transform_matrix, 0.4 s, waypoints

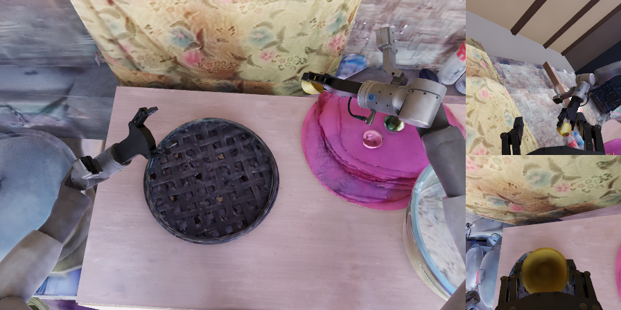R 647 -165 277, 58 62 -53, 14 -72 -68, 59. L 478 171 324, 18 -75 63, -76 -51 -40, 72. Camera 123 6 948, 43 2 -90, 5 -100 0
right matrix: 0.803 0.143 0.579 0.647 -0.315 -0.722 0.616 -0.165 0.506 -0.677 -0.534 0.277; gripper: 0.059
left matrix: -0.627 -0.758 0.178 0.478 0.408 -0.515 -0.754 0.171 0.663 -0.400 0.632 0.324; gripper: 0.072

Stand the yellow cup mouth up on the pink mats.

right matrix: 0.737 -0.046 0.674 0.678 -0.261 -0.940 0.221 -0.246 0.624 -0.339 -0.705 0.226; gripper: 0.053
left matrix: -0.628 -0.758 0.177 0.478 0.407 -0.514 -0.755 0.171 0.663 -0.402 0.632 0.325
